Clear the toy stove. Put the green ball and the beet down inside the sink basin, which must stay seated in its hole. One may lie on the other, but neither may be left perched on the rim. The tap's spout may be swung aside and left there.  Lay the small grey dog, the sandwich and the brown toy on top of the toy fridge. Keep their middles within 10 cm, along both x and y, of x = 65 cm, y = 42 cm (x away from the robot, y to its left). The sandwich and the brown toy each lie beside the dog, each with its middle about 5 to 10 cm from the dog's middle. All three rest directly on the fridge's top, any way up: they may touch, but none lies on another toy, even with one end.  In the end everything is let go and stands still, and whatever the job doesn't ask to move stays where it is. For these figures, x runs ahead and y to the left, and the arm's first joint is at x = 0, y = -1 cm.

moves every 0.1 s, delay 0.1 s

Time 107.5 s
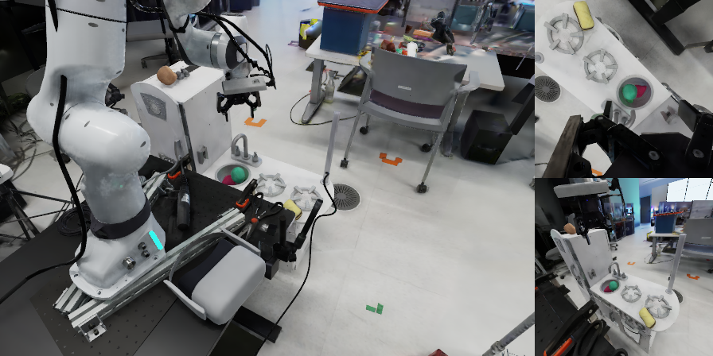C542 R475659501500600497404499474087e441518419

R530537484503492500500e519516510
R530536484503492500500
R529536484503492500500
R528536485503493500500
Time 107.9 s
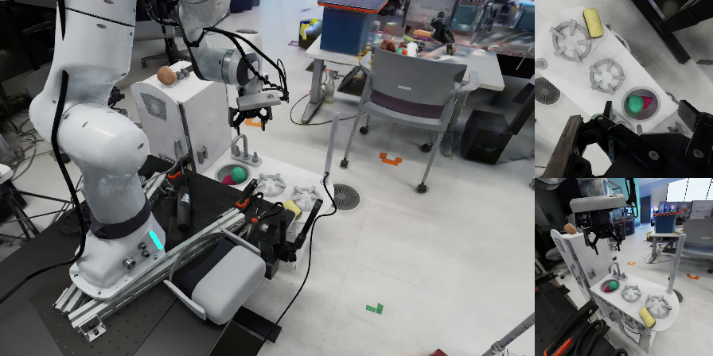C542 R485669494500600497405499468087e447522421

R529536485503493500500
R530537485503493500500
R531537486503493500500
R533537487503493500500
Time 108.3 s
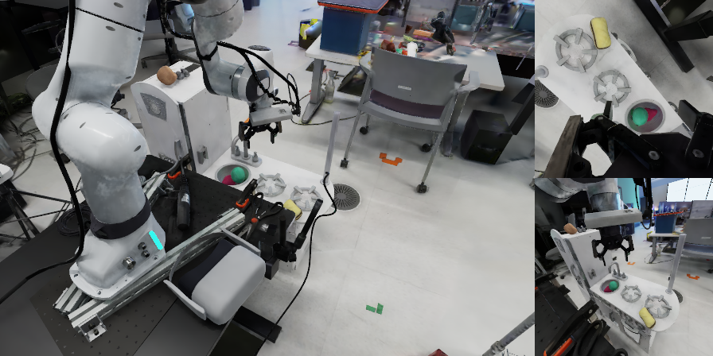C542 R493678487500600497407499464087e453526423

R534537488503493500500
R534538489503492499500
R534538489503492499500
R533538489503492499500
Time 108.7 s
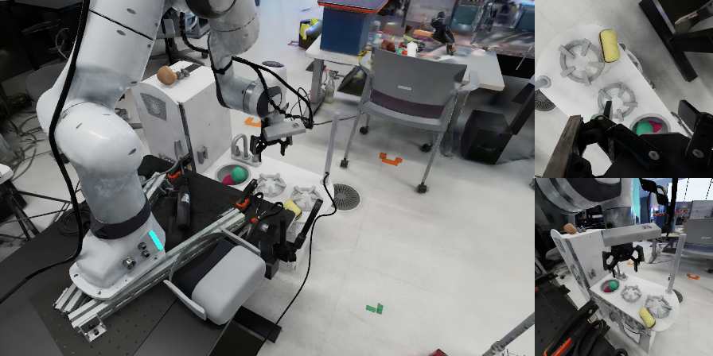C542 R503687480499600497408498460087e460532423

R533539489503493500500
R533540489504493500500
R532541490504493499500
R530542492504494499500
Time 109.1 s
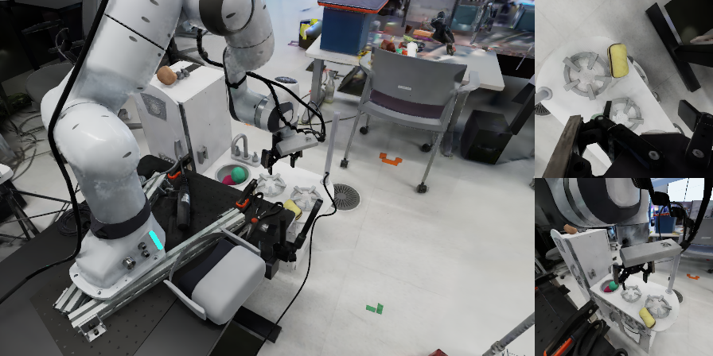C542 R512696474499600497411498455087e467539423

R521533498504495499500
R517532501503496499500
R514530503503497499500
R513529503503497499500
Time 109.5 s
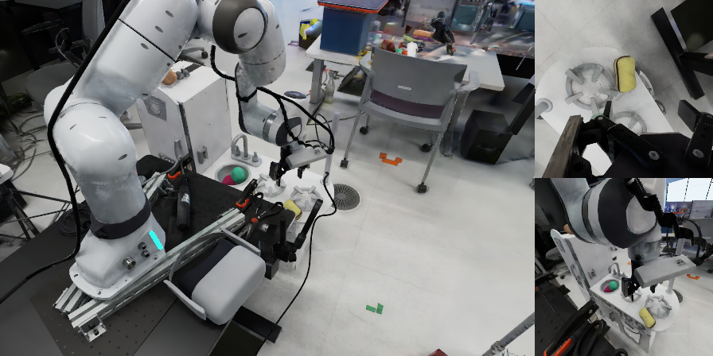C542 R518705469499600497412498453087e473547422

R512526503504497499500
R510525504504497499500
R508522504504497499500
R506520505504498499500
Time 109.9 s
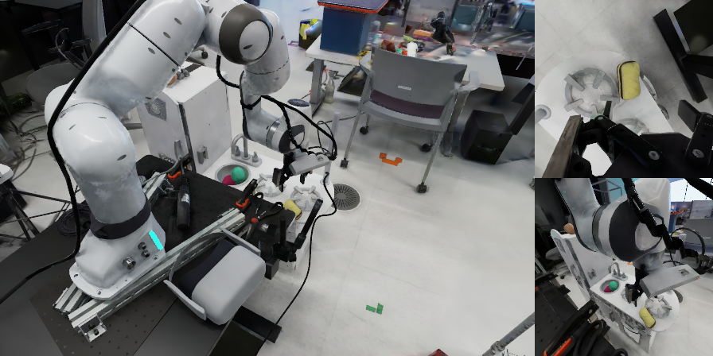C542 R521711468499600497412498453087e475552423

R505518506504498499500
R504517506503498499500
R504517506503498499500
R504517506503497499500
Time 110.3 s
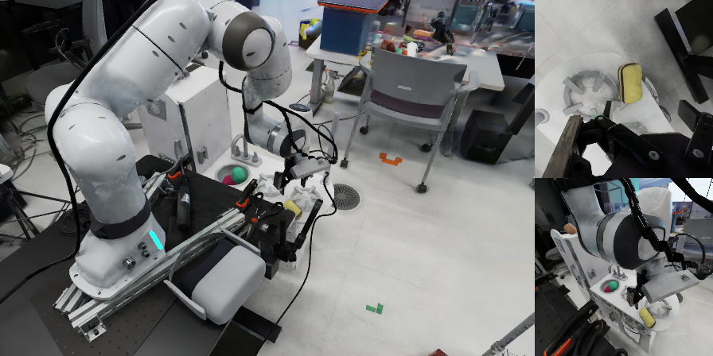C542 R521714468499600497412497453087e477555423

R504514506503497499500
R503511506504498499500
R503509506504498499500
R502507505504498499500
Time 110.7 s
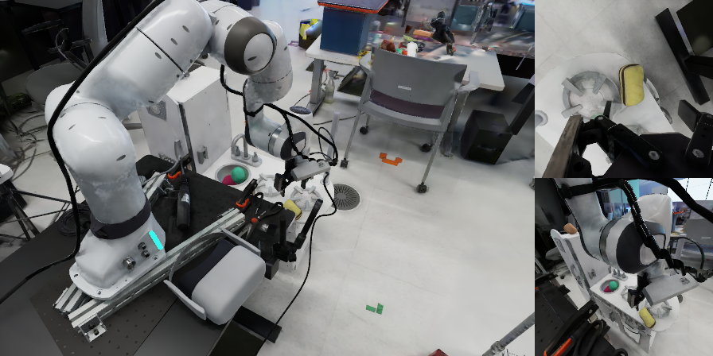C542 R522716468499600497412497453087e477557424

R502507505503498499500
R501507505503498499500
R501506505503498499500
R500505504
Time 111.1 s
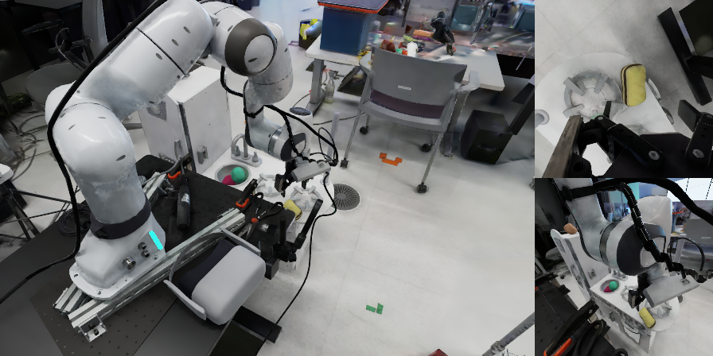C542 R522717468500600498412499452087e478558424

R499503503
R499500503
R499498502
R499498501
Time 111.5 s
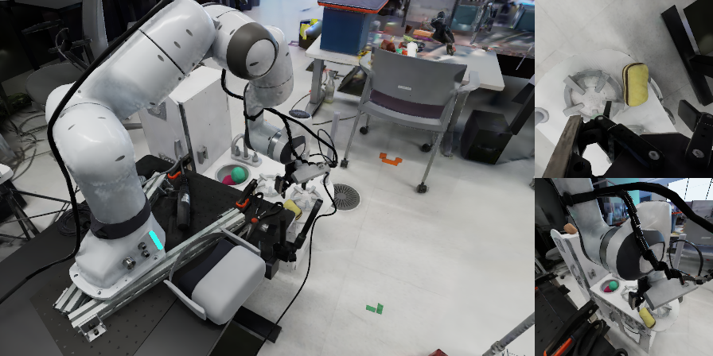C542 R523718469500600500413500451087e478559423

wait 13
R500512499
R502525499
R503539500500500500494
R505551501500500500494
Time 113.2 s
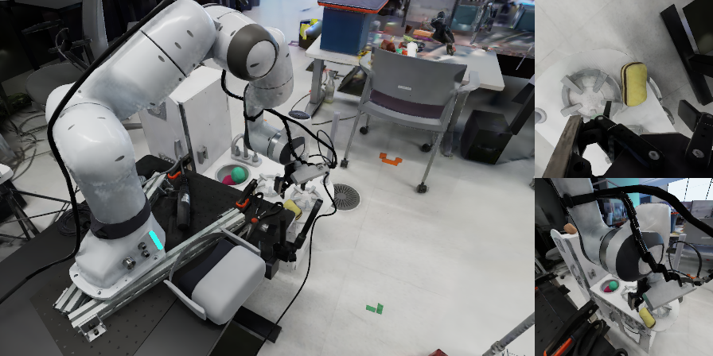C542 R521720469499600500413499451087e479561423

R507557503501500499495
R509558505
R510551506
R511542506
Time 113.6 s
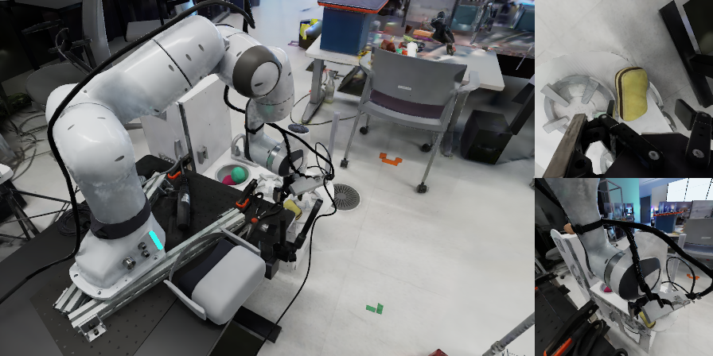C542 R520733468498600499413498451081e481571425

R512529506
R512519505
R511512505
R510508504
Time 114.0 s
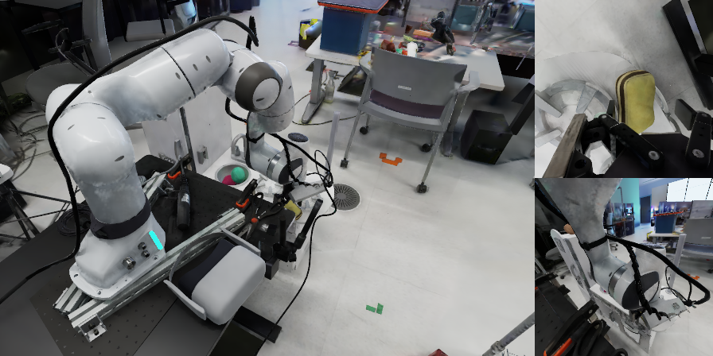C542 R521740468498600500413498452081e481578425

R508508503500499498460
R506507501500499498460
R503507501500499499460
R501504501500500499460
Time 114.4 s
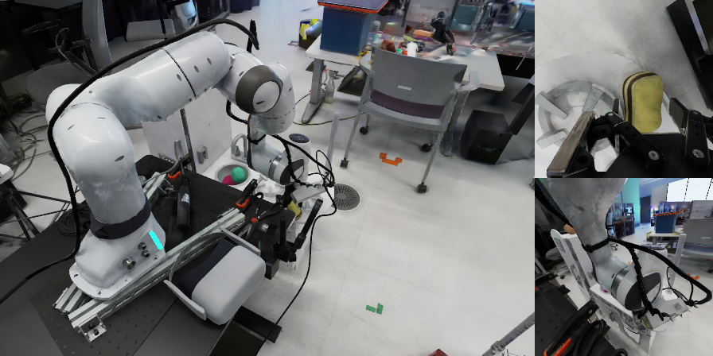C542 R523741469499600500413499451064e481580425

R500502501499500499460
R500500501499500499460
R499499501499500500460
R499499500500501500460
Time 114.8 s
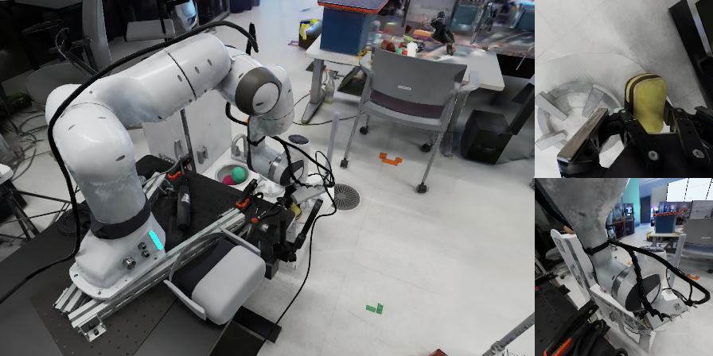C542 R523742469500600500413500450042e481581426

R499499499500502500460
R500499498
hold
hold
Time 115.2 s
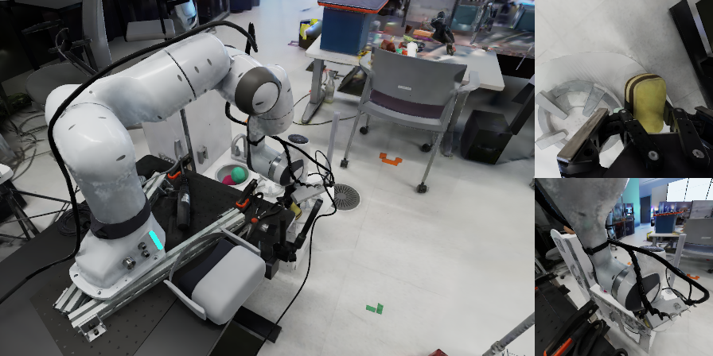C542 R523742469500600500413500450042e481581426

hold
R499484499
R498470499
R498450499
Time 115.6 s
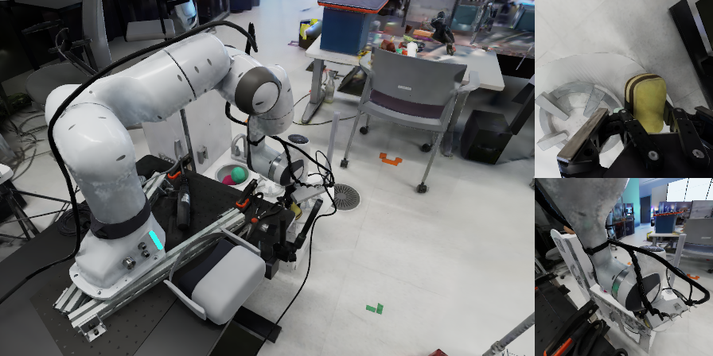C542 R524741469501600500413501451042e481580426

R497433498
R495442497
R491458494
R488476492498499503490
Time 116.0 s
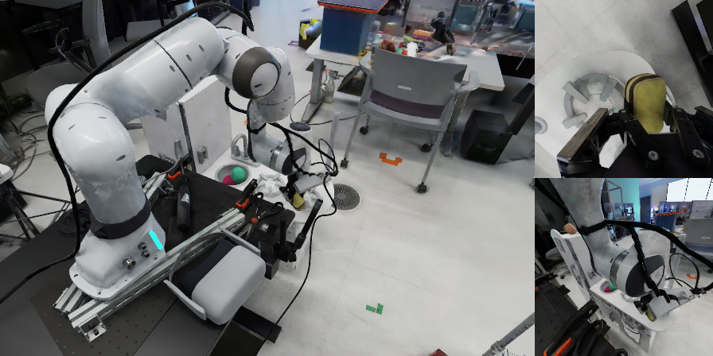C542 R526729471503600502413503451042e480570425

R487488491498499504490
R490494494498499503490
R494497497
R498498500
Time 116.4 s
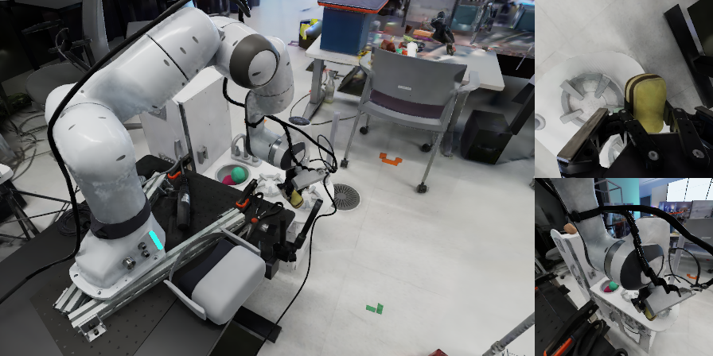C542 R523724469501600499413501451042e479565425

hold
R502500502
R502501501
R502501501
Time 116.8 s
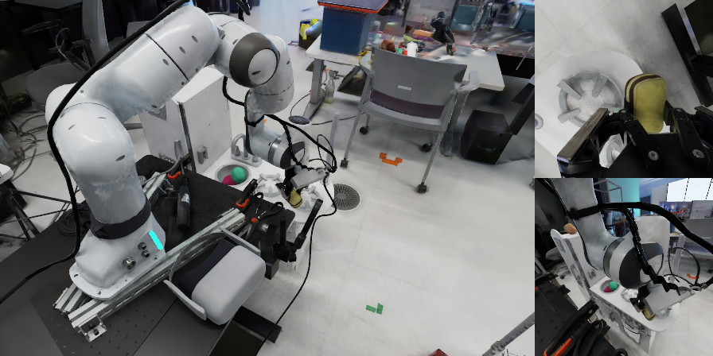C542 R522724469500600499413500451042e479564424

R502501501
R502501502
R502501502
R502501502
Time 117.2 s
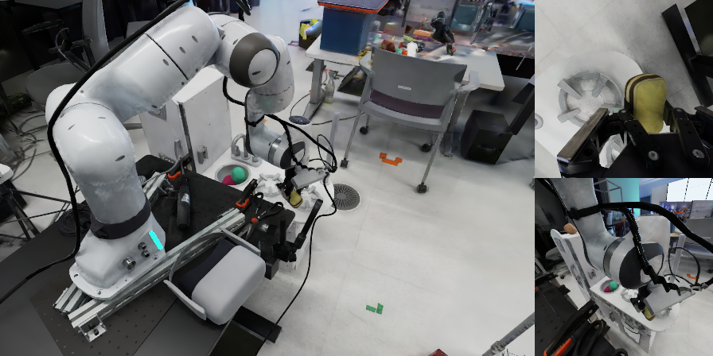C542 R522724469500600499413500451042e479564424

R502501501
R502501501
R501502501
R501502500
R500502500
R500502500
R500502500
R500502500
R500502500
R500502500
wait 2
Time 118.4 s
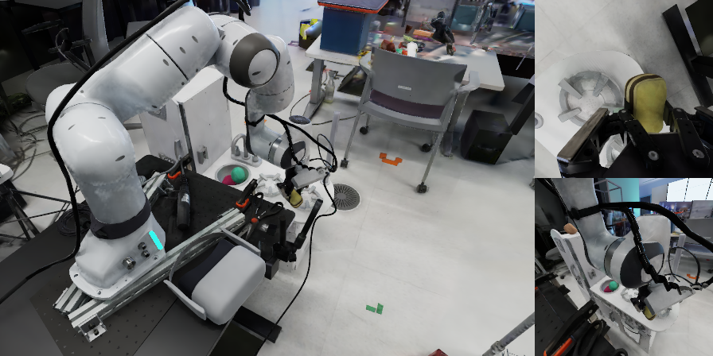C542 R523724469500600499413500450042e479564424

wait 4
R498485502501501500490
R495469504
R484450512500504500490
R472433518500506500490
